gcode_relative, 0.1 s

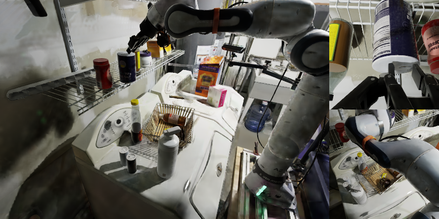R 721 34 467, 69 3 -72, -5 100 0, 29. Camera 261 662 628, 34 -78 -53, -90 -43 5

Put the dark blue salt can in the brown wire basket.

G91 G1 X-1.4 Y-0.1 Z-5.8 A-0.2 B0.0 C0.1 S69.5
